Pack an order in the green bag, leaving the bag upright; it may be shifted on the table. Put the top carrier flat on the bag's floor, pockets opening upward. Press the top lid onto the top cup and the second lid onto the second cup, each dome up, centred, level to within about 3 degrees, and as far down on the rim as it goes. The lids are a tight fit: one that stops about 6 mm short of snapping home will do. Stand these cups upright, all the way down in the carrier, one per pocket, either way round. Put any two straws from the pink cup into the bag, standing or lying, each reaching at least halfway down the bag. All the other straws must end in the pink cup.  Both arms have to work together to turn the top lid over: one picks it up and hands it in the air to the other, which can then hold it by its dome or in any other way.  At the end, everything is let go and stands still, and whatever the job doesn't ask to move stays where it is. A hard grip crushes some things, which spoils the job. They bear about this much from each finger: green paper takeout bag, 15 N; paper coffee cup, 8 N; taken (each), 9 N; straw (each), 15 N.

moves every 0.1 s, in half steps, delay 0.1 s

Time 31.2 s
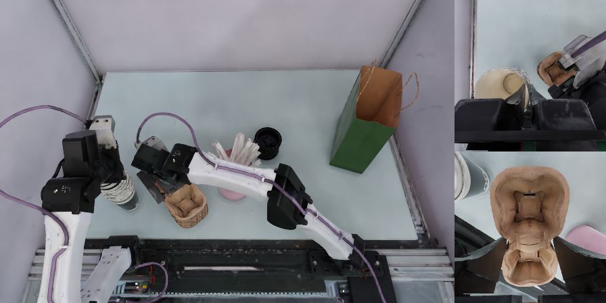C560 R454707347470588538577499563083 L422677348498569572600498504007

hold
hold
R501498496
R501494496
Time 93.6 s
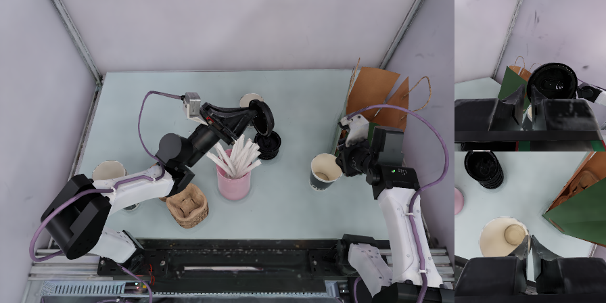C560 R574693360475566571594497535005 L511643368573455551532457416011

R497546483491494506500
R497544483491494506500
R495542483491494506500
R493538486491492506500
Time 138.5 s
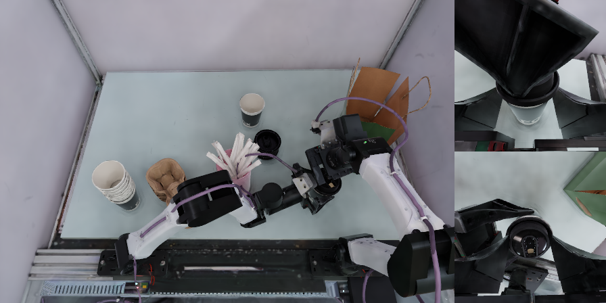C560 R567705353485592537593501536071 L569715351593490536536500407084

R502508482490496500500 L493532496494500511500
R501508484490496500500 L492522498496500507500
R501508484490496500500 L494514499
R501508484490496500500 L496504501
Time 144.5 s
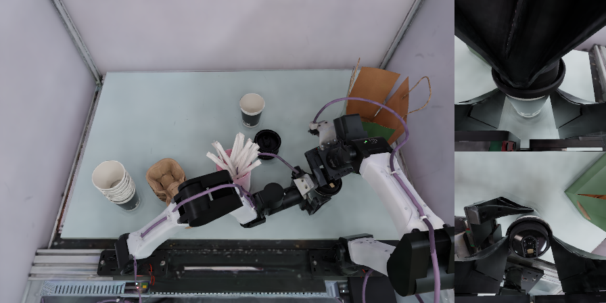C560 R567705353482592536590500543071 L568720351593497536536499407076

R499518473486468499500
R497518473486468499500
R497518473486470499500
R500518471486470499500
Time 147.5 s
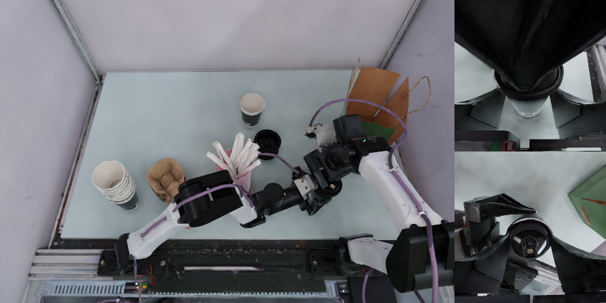C560 R567707353481592533586500550071 L569720350594497534534499406076

R504518478488522500500 L499498506
R502518478488522500500 L499498506
R502518478488522500500 L499500504
R502518478487524502500 L499500506
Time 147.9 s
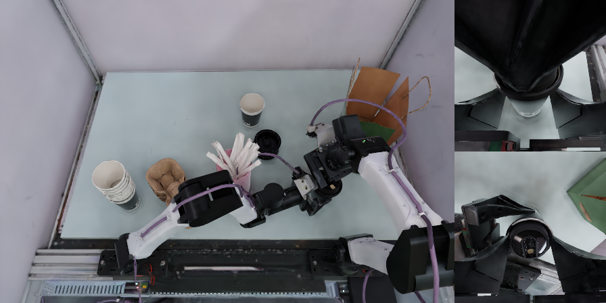C560 R567707353483593534589500546071 L569720350594497534534500406076

R504518478487524502500 L497500505
R504518478487524502500 L499500506
R502518478487520502500 L497500505
R502518478487516502500 L497500505
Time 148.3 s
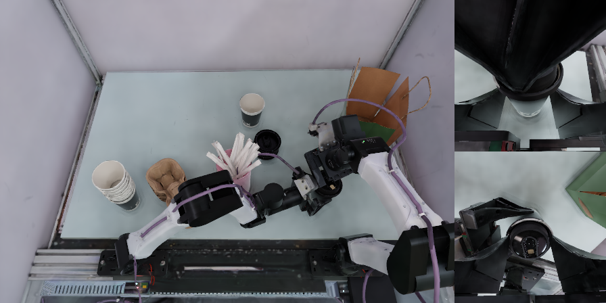C560 R567707353485593535592500539071 L569720350594497533533500406076

R502518478488510500500 L497500505
R500518478488508500500 L497500505
R500518478488506500500 L499500504
R500518478488506500500
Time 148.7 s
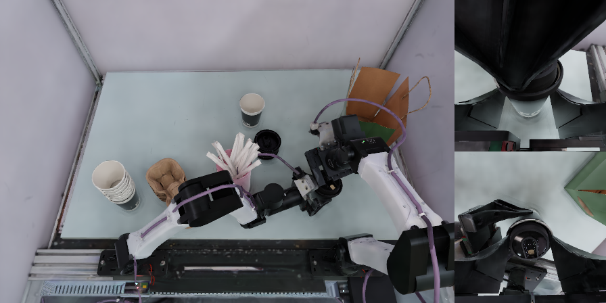C560 R568707353486592535593500537071 L569720350594496534534499406076

R500518478487506502500
R500518478487506502500
R500518478487506502500
R502518478488506500500
R502518478488506500500
R502518478487506502500
R500518478487506502500
R500518478487506502500 L500500502500500500514
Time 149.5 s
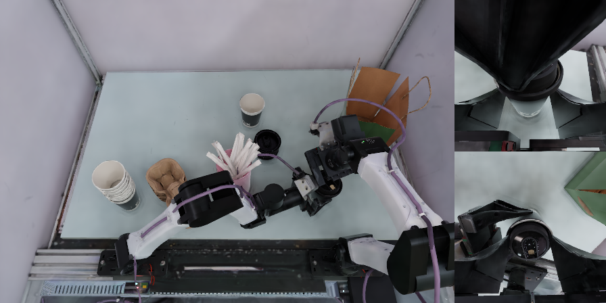C560 R567707353486592535593500536070 L569720350594496535535499406076

R502518478488506500500 L500500502500500500508
R502518478488504500500 L500500500500502500507
R502518478488502500500 L497528495496504511500
R503518476488500500500 L495534495495504513500
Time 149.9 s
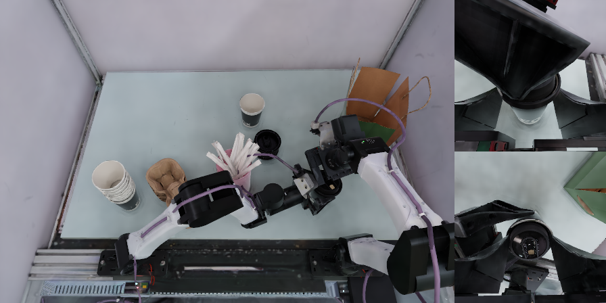C560 R568707353487592536594500534070 L570716351593490536536499407083

R503518476488500500500 L495534495495504513500
R503518476488500500500 L495534495495504513500
R503518476488500500500 L497532495495504513500
R503518476488500500500 L478528489495502513500
R503518476488500500500 L462520486496502511500
R503518476488500500500 L452510482498502508500
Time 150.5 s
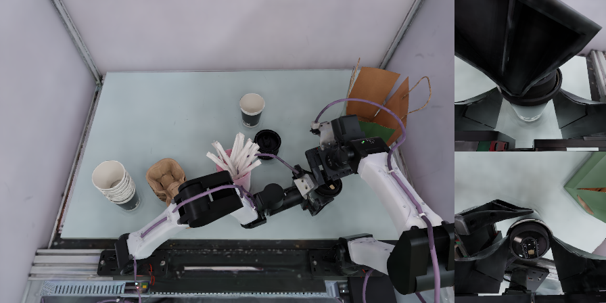C560 R568707353487592536594500534070 L568718350593494536536499407083

R502518478488500500500 L460492484
R503518476488500500500 L470482486
R502518478488500500500 L476480487503502495500
R502518478488498500500 L478480489503502495500
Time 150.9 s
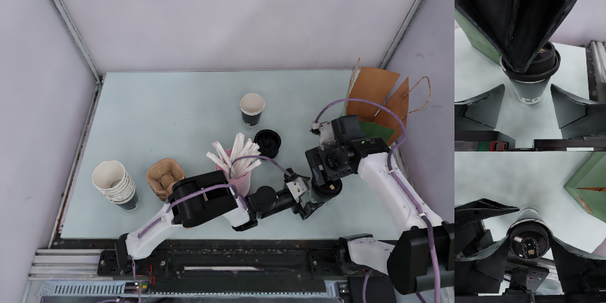C560 R568707353487592536594500534070 L562720348593499536536500407083

R502518478488498500500 L480482490503502495500
R502514480503498505500 L485482491501502494500
R504512480518498510500 L493482495501502494500
R503510482532496514500 L497484495503502495500
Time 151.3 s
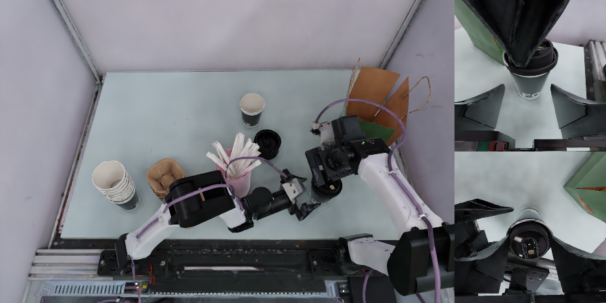C560 R568707353486591538594500533070 L559719347593498536536500407083

R501508486537494518500 L497488495
R500506490538492516500 L496490497
R500504492540492516500 L497490495
R499504494527492509500 L497492495
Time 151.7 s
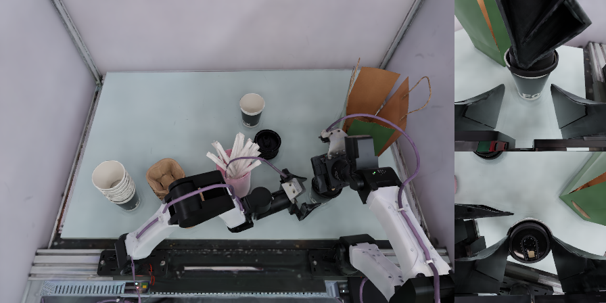C560 R568706352479578559595500532070 L559718347593497536536499407083

R499504494513492505500 L498494498
R499506494500492500500 L500494498
R499508494496492499500 L500496498
R500508492496492499500
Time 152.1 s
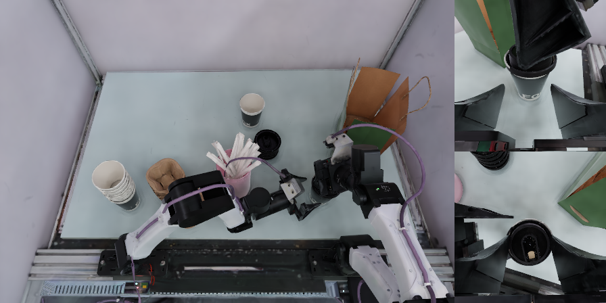C560 R568706352476571566594501533070 L559717347594496535535500406083

R500508492496492499500
R500508492496494499500
R500508492496496499500
R502508492
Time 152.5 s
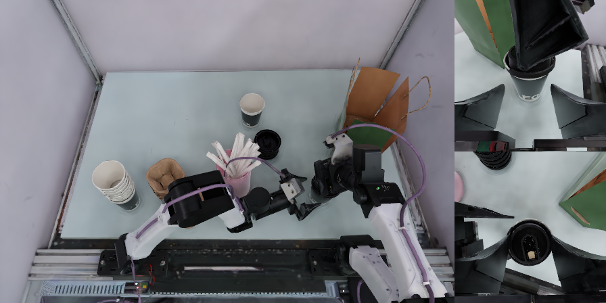C560 R568706352474571566594501535070 L559717347594495535535500406083

R502508492
R501506494
R503506495
R503506495
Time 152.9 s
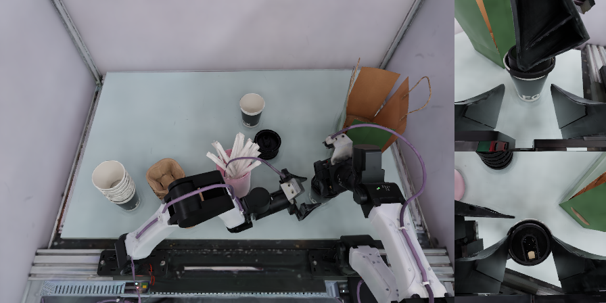C560 R568706352474571566593501537070 L559717347594495535535500406083

R503506495
R503506495
R503506495
R503504495
R503504495
R503504495
R501504496
R501504496
R500476500500500500500
R499446506504500499500
R499418506
R497390514510500500500
R496364532520500502500
R491344543528498503500
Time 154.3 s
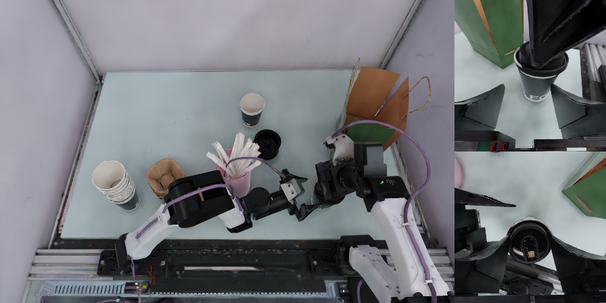C560 R569703347476579556594503535070 L559717346594495534534500406083

R498332553534508503500
R498362553534508503500
R505356556536518501500
R513346556539530498500
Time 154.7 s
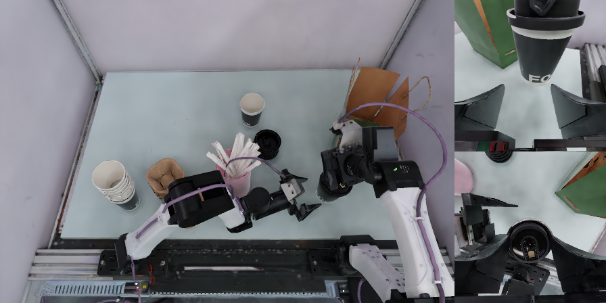C560 R570689347478580556594503533070 L559717346594495534534500406083

R509356559541526500500
R514342564545532499500
R521342557545540499500
R516358554545534501500
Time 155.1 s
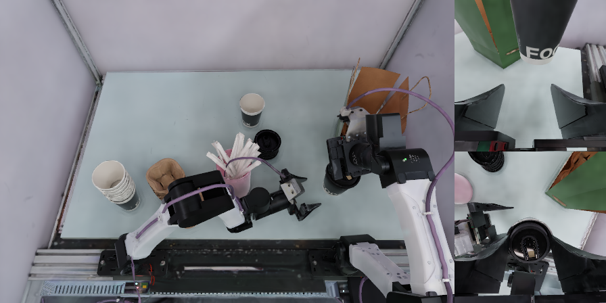C560 R572678349488580558598498522070 L559717346594496534534500406083

R518342554551538500500
R522344545551542502500
R516354544550534504500
R520342545554538505500
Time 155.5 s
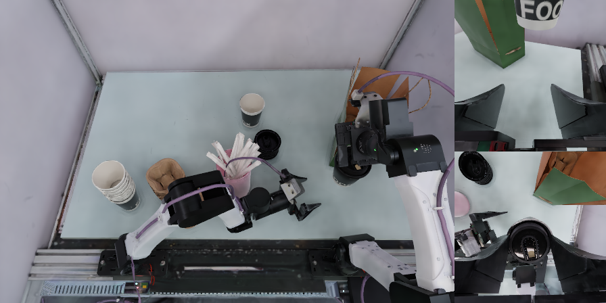C560 R576666351502578563600493506070 L559717346594496534535500406083

R524344535554542507500
R517358536552534506500
R518348532558538507500
R524354525558542507500
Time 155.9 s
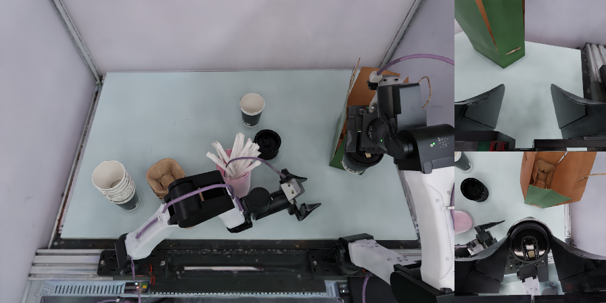C560 R579654351513573567599491490070 L559717346594496534535500406083

R529330520564548508500
R522352523561538510500
R516386522553528510500
R508420522543516509500
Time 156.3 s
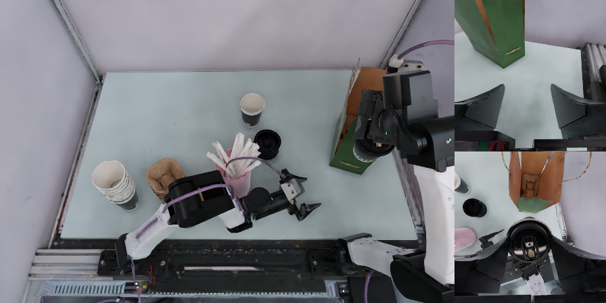C560 R582641351526565571596491473070 L559717346594496534535500406083

R499426524541510508500
R497424528543506509500
R494424531543504510500
R494426531543504510500
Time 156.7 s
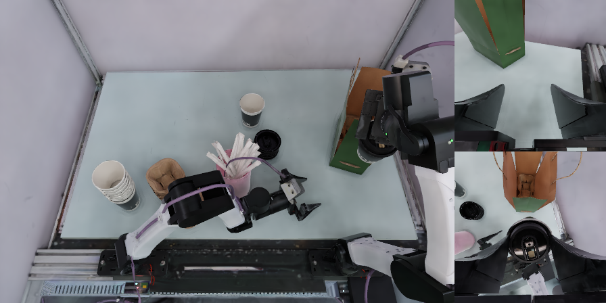C560 R583641350529565570595490469070 L559717346594496534535500406083

R492432531539502510500
R492446529533502509500
R493460527526500505500
R493474527518500503500
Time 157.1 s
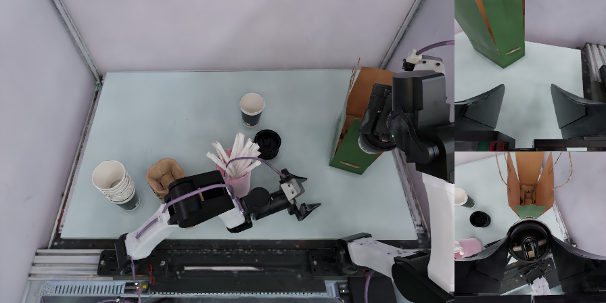C560 R583635351529557577594496467070 L559717346594496534535500406083

R493484523512498502500
R494490519508498502500
R496498511
R496504507
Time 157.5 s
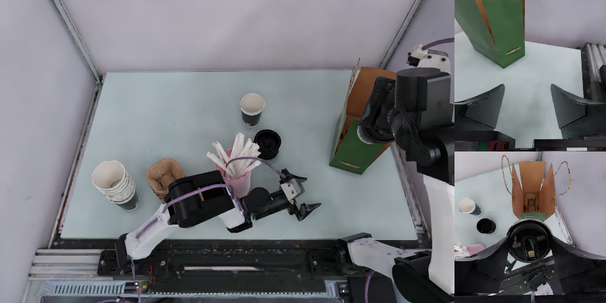C560 R583631354528552581594500467070 L559717346594496534535500406083

R500508502
R500510500
R500508498
R498506498
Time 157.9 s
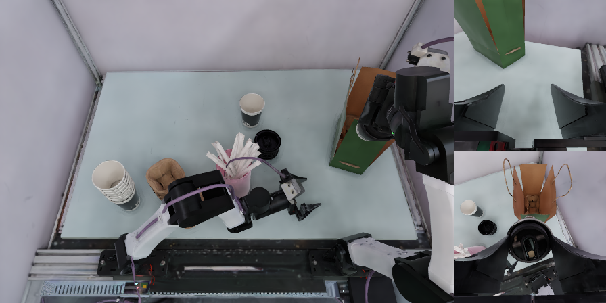C560 R583631355528551581594501467070 L559717346594496534535500406083

R498504498
R498504498
R500504498
R500504498
R498504498
R498504498
R500504498
